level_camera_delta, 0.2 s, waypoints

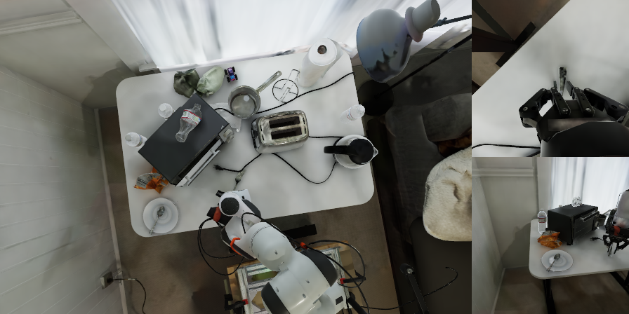R -25 1455 -98, 0 100 1, -88 0 48, 28. Camera 1474, 0 100 7, 100 0 0

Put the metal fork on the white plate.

R499505500500500500501
